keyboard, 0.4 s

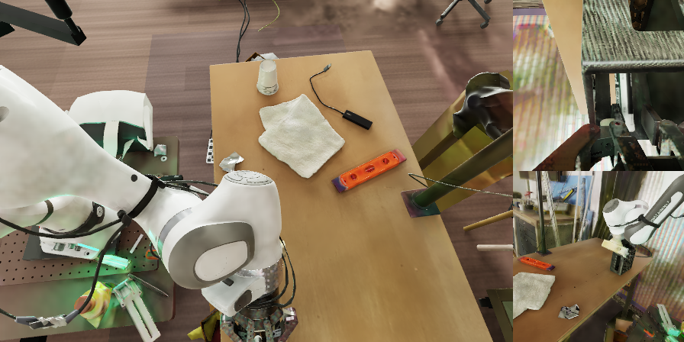R 3 603 -69, 5 72 -69, 100 -1 6, 25. Camera 825, -1 89 45, 100 1 0

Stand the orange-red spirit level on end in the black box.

> d1 r39 w10
